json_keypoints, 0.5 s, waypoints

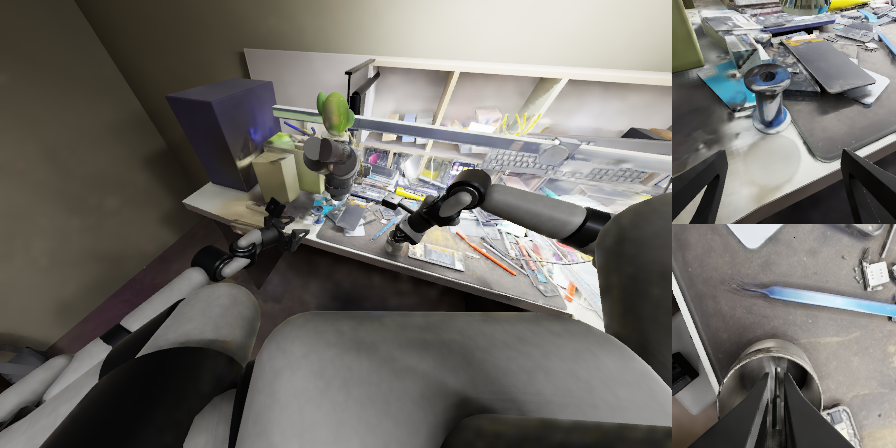R 429 -134 50, 25 29 -92, 78 -62 1, 9. L 465 168 55, 68 -66 -32, -70 -71 0, 73. Base. Camera 63 58 489, 69 -1 -72, 0 -100 2
{"right": {"points": [399.1, -169.5, 160.8, 417.4, -125.3, 49.8, 439.8, -143.2, 50.1]}, "left": {"points": [383.8, 247.7, 93.8, 432.5, 134.9, 55.6, 497.3, 201.1, 55.3]}, "base": [0.0, 0.0, 0.000]}

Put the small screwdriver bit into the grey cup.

{"right": {"points": [397.7, -168.2, 161.6, 413.6, -122.1, 50.9, 438.1, -141.6, 50.7]}, "left": {"points": [383.7, 247.3, 93.9, 431.8, 134.1, 55.4, 497.8, 201.5, 55.1]}, "base": [-0.1, 0.0, 0.000]}
